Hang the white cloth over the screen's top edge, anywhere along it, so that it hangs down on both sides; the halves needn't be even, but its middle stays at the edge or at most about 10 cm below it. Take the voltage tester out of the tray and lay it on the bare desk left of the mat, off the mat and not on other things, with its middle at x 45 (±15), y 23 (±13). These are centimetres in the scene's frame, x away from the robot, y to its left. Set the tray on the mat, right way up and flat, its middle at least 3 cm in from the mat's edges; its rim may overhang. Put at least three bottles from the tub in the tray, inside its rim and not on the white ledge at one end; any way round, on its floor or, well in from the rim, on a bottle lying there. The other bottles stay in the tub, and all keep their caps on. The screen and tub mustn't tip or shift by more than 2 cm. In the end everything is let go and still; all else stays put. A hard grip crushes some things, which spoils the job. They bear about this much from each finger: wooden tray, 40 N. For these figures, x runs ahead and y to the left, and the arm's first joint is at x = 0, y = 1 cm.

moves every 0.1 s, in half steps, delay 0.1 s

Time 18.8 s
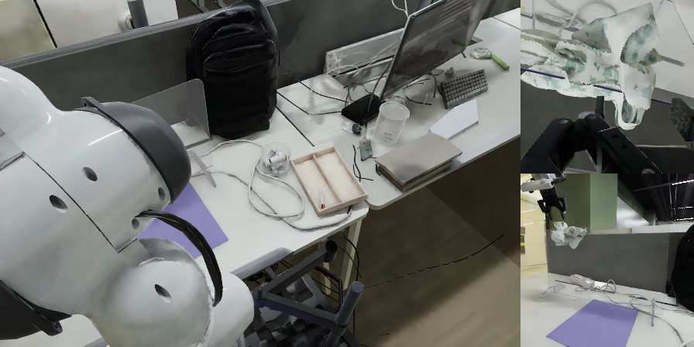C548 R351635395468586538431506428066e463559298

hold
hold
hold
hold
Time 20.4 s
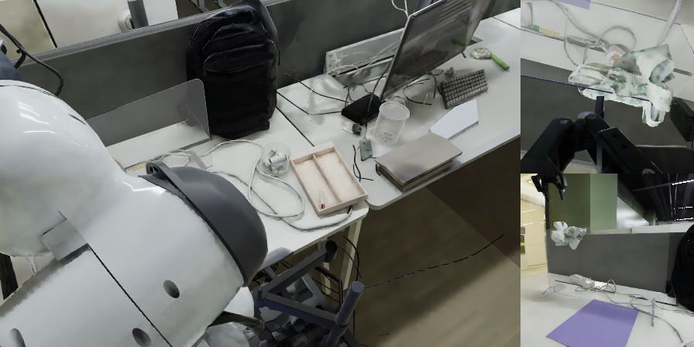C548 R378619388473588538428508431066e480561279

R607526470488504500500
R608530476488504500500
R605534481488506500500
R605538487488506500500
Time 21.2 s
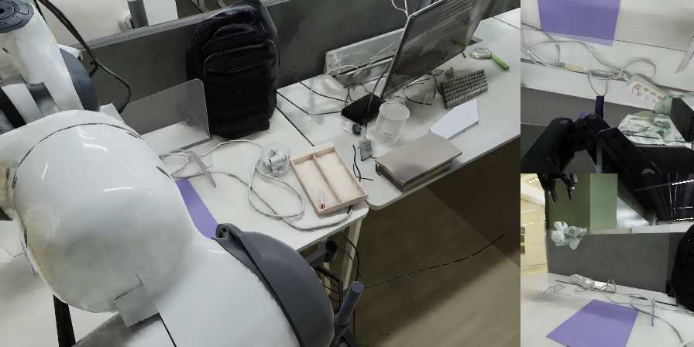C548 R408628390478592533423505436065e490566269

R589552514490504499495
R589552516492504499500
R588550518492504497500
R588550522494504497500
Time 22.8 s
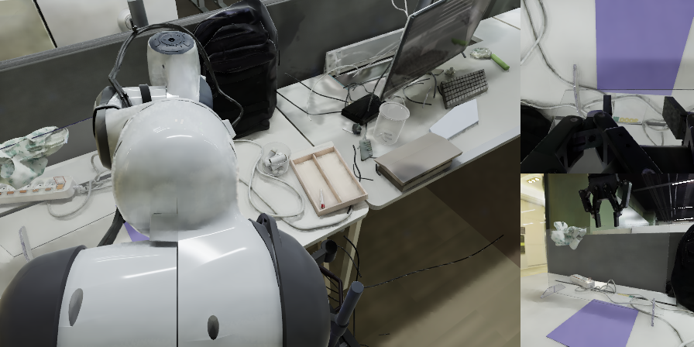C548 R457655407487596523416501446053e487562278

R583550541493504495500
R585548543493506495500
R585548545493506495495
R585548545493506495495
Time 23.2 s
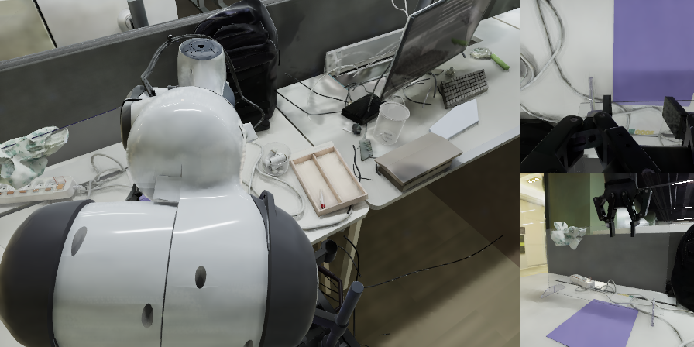C548 R469662411489597520414501448052e485561285

R585548545493506495500
R583550545495506495500
R581550545494506497500
R579550545494506499500
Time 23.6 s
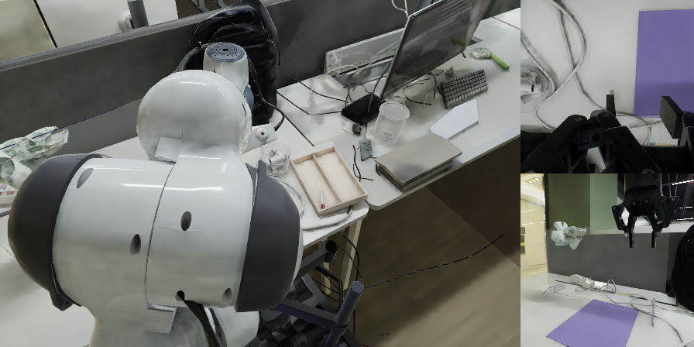C548 R482669416493598518413503451048e482560295

R579550545492508499500
R581550547492508499500
R580550549492508499495
R580550549494506497495
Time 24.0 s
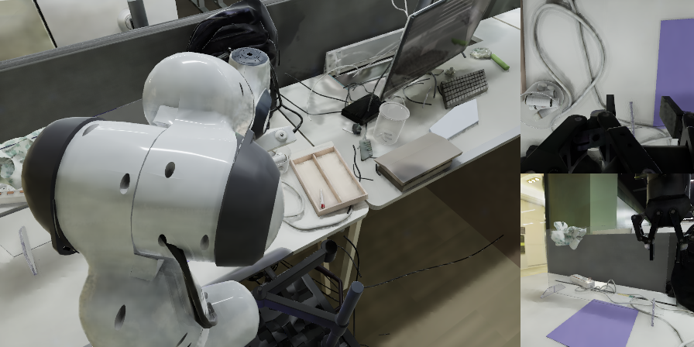C548 R494675421494599514411501454047e479560306

R582552549494506497495
R582552549494508497500
R584552549494508497500
R586552550494508497500
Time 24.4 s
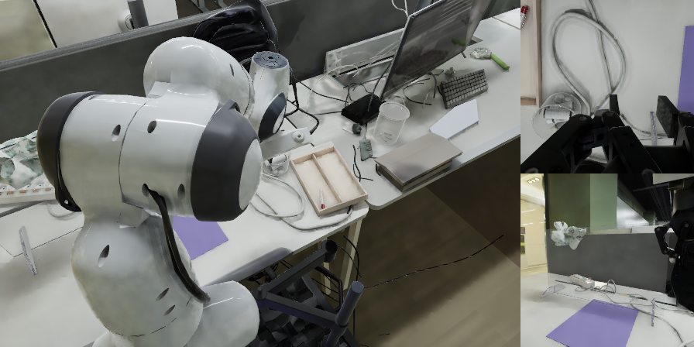C548 R505682426496599512410501456042e474562319

R587552548492506497500
R587552548492506497500
R585552545492506497500
R579552545492508499500
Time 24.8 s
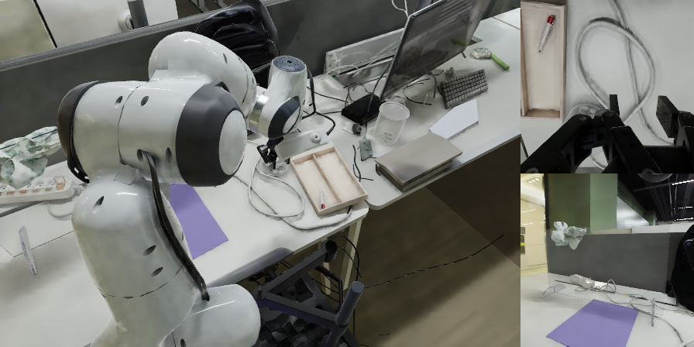C548 R518689432500600510409504459042e471567332

R577552546492508501489
R575552546492506501489
R574552548492506503492
R574552548492506503500
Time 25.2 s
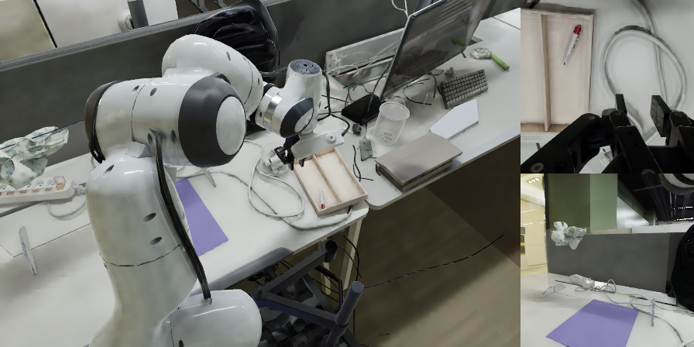C548 R531696436503600506408505462031e472575344

R574552548492508503500
R576552550494508503500
R574552550494506503500
R574550550496506503500
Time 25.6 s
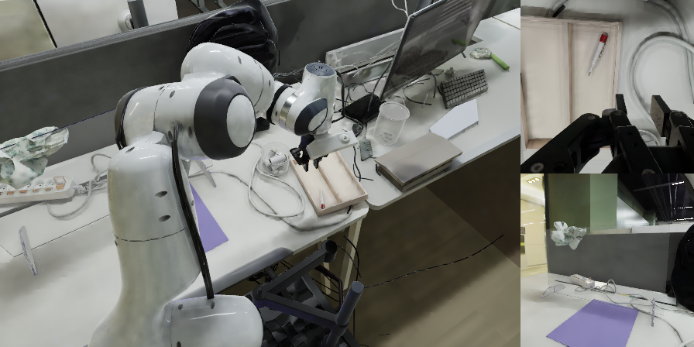C548 R543703441504600502406505465031e475584354

R551538541496504503500
R545534538497504504500
R537530537497504506500
R534526535499506506500
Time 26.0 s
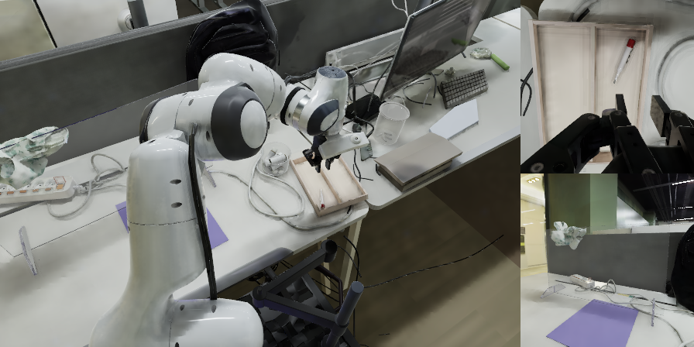C548 R552708445506600499406506466031e479592361

R526520530499506506500
R523518527499506506500
R517516524499504506500
R515514524499506506500
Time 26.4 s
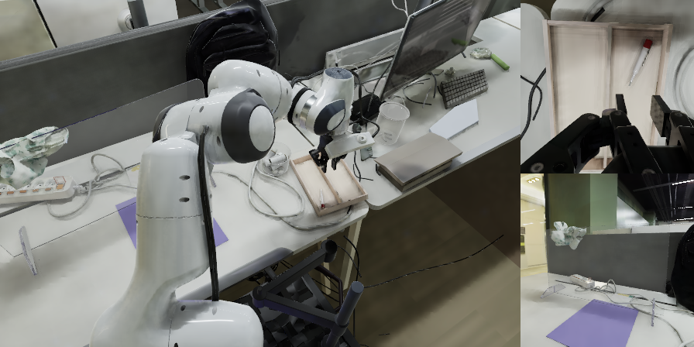C548 R557711447507600498406506467031e482597364

R511514522501506506500
R512512520501506506500
R510512517501506506500
R508512517501506508500
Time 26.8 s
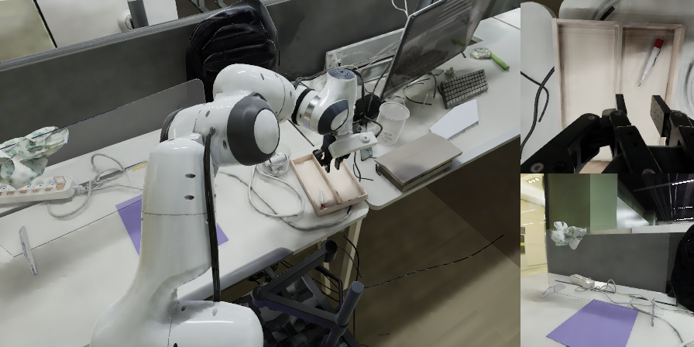C548 R560713449508600497406506467031e484600366

R506510517501508508500
R500506516501506508500
R496504514501506506500
R492502513501506506500
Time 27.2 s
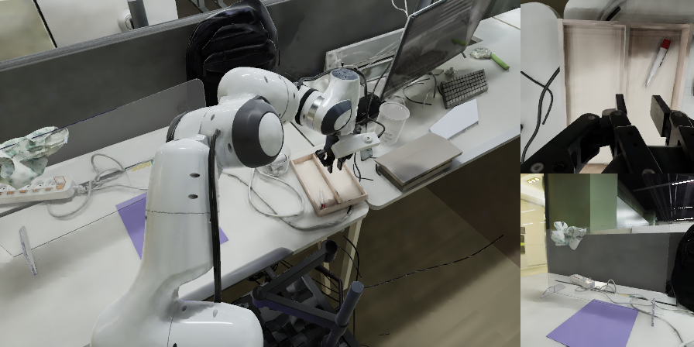C548 R562714450507600497406506467031e486602367

R491500511501506506500
R491500509501506506500
R493500507501506506500
R497500504501504504500
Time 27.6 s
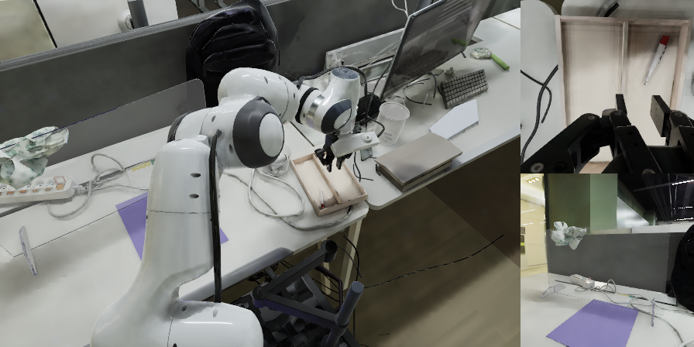C548 R561714451505600497405504468031e486603367

R500502502
hold
hold
hold
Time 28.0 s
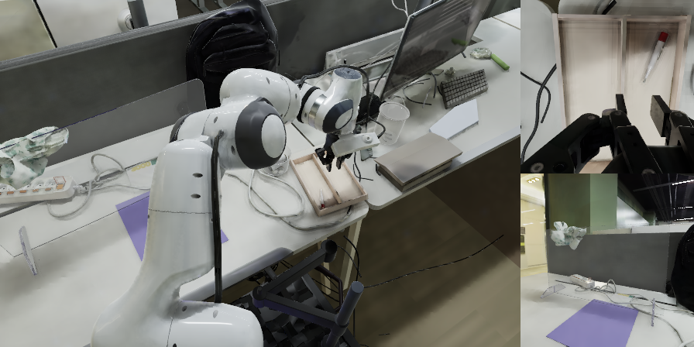C548 R561714451504600497405503470031e487604367

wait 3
R498516516
R496534532502498500500
R494554548504496501500
R496568558506496501500
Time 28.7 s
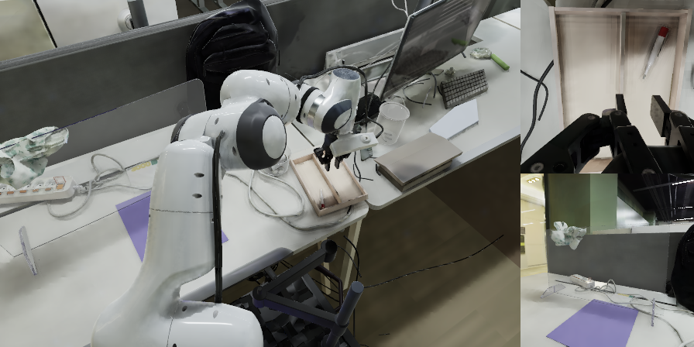C548 R559717454503600498405503469031e487607368

R502578559506496499500
R507580557506498499500
R510580546506498497500
R513578536504498497500
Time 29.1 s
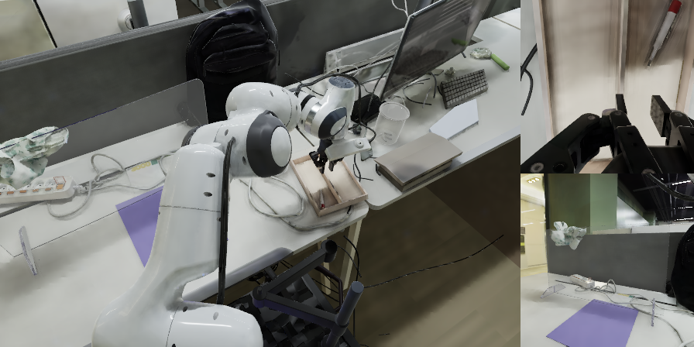C548 R557727459502600499405501468031e490614371

R515564526505500495500
R513550522505500495500
R512536518505500495500
R510526515504500497500
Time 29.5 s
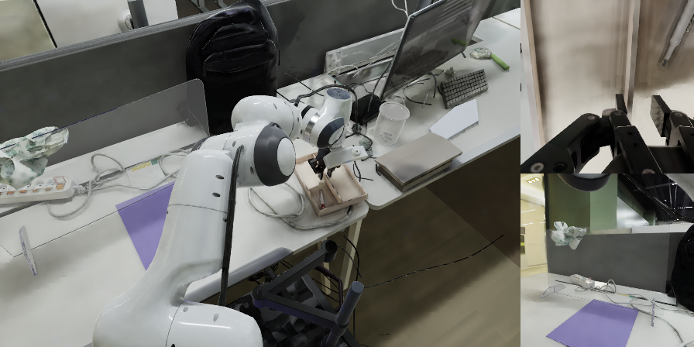C548 R558737461502600499405502467031e492623373

R510514515504500497500
R510508513504500497500
R511502511504498497500
R509502511504498497500
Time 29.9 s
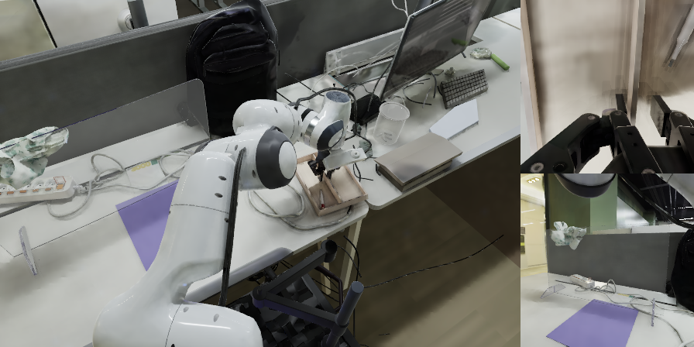C548 R558739462502600499405502468031e493625373

R507502509504498497469
R507502509504498497469
R505502507504498499473
R504502503502500498482
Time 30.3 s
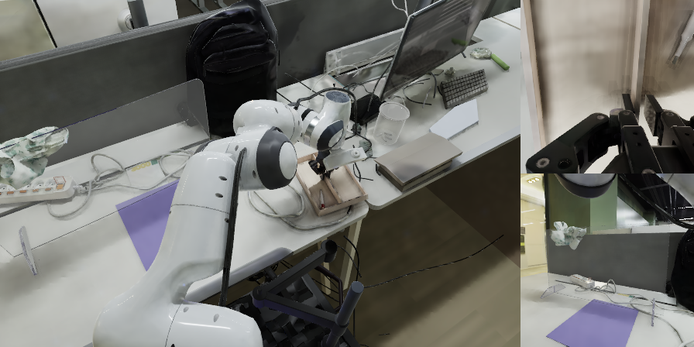C548 R558739463503600501405503468014e493625373

R504502501502500500491
R502500500500498500495
hold
hold
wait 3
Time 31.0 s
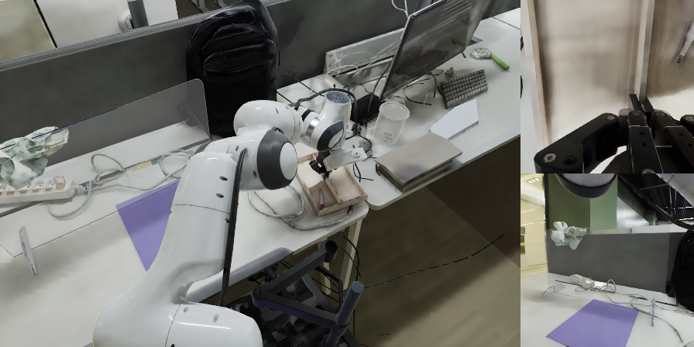C548 R559739463503600501406503467005e493625373

hold
R502488498
R504476499
R506450497
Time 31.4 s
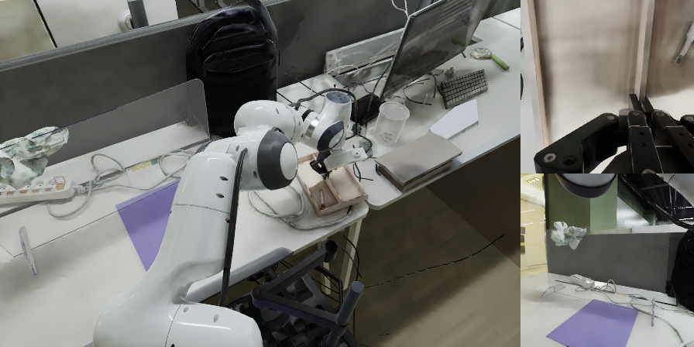C548 R559739463503600501406504467005e493625373

R507426495
R507400491
R506384485
R503378476
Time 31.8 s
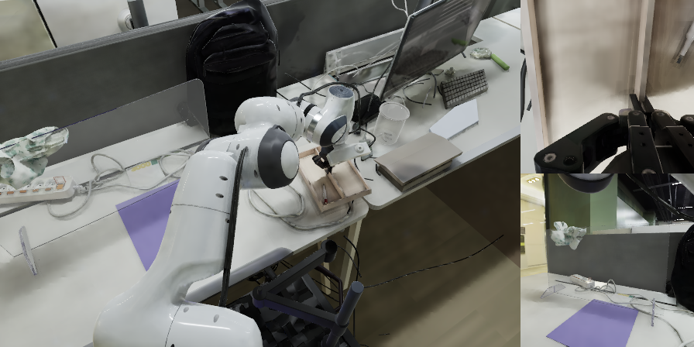C548 R562730466504600505406505467005e494622372

R500378470492502501496
R496410465492502501496
R491444462492502501496
R489472462490502501496
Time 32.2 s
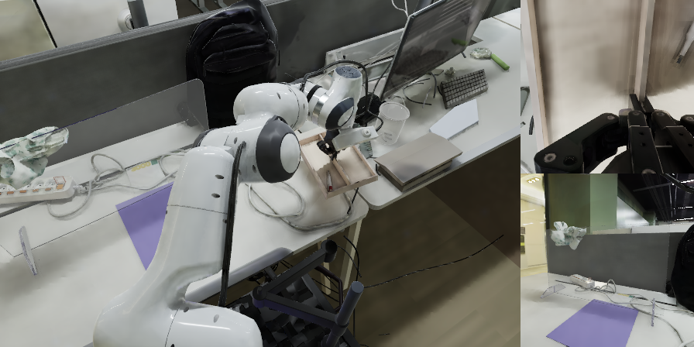C548 R563718467504600506406506467005e494616370

R487486462490500501496
R487488464490500501496
R486486468490500501496
R488484472492502501496
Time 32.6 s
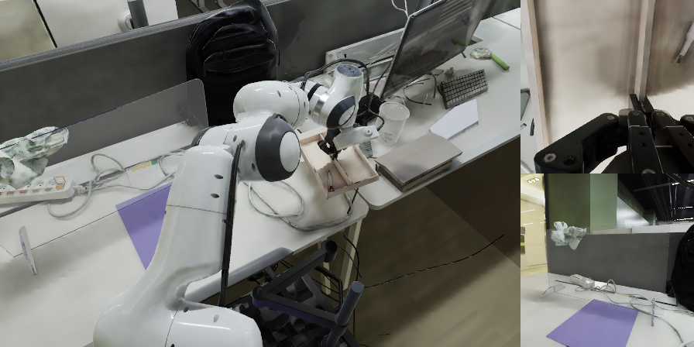C548 R563717465504600504406505466005e493614370

R491486479494502501496
R496492485
R499498490
R503502496
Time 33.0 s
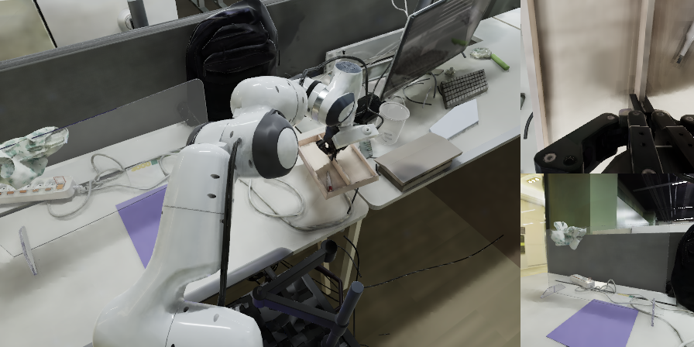C548 R561714462503600501406503466005e492611369

R502504500
R503504504
R503502504
R503502504
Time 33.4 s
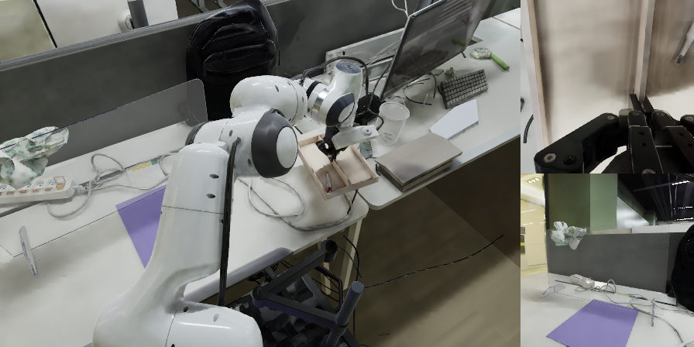C548 R561715462503600501406503467005e492611369

R503502504
R503502504
R503502504
R503502504
R503502504
R480502495
R458502484500498500496
R433502471500496500496
R417498459
R408492448500496502496
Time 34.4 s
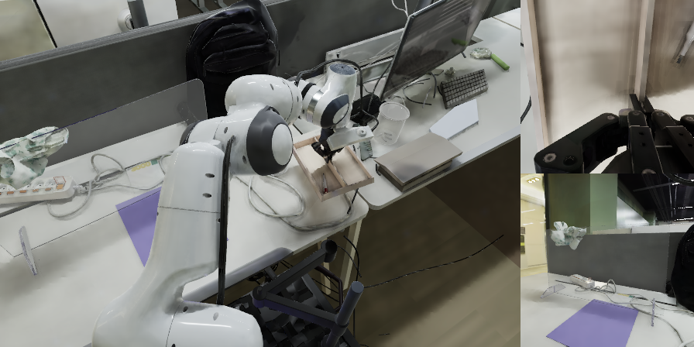C548 R555716461503600500406503466005e488608369

R405488441501496504496
R403486437501496504496
R406486435501496504496
R404488435501494504496
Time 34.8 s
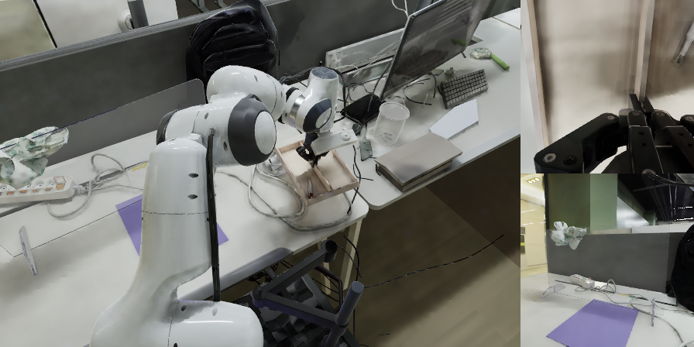C548 R542716455502600499407502463005e480599366

R404488435501494504496
R403488437501496504496
R405488439501496504496
R405488439501496504496
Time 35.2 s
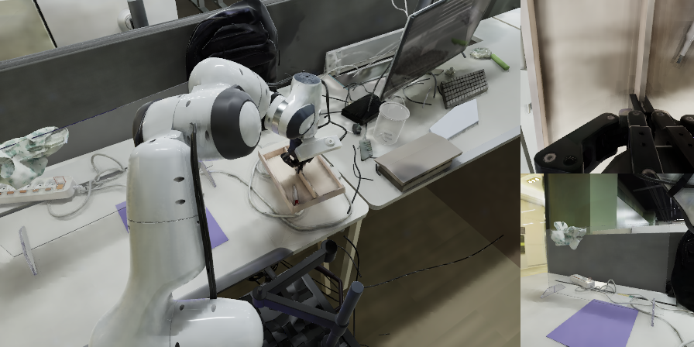C548 R529716448501600498408500461005e474591361

R405488441501496504496
R407488443503496504496
R407488443503496504496
R406486445503496504496
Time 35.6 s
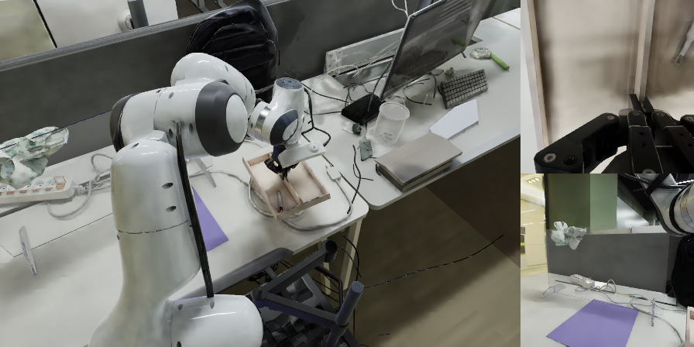C548 R516716442500600497409499459005e469585356

R404486445503494504496
R404486445503494504496
R404486447503496504496
R406486447503496504496
